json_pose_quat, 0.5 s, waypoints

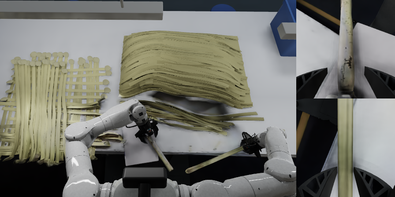R 253 -595 12, -6 16 -99, 93 37 0, 28. L 291 -19 48, -45 -31 -84, -57 82 0, 72. Camera 56 -13 1200, 40 1 -92, 1 -100 -1
{"right": {"position": [0.253, -0.595, 0.012], "rotation": [0.068, -0.560, -0.824, -0.048], "gripper": 0.028}, "left": {"position": [0.291, -0.019, 0.048], "rotation": [0.271, 0.289, -0.914, 0.086], "gripper": 0.072}}

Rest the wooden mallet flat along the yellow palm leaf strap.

{"right": {"gripper": 0.000}, "left": {"position": [0.289, -0.019, 0.032], "rotation": [0.271, 0.282, -0.917, 0.082]}}
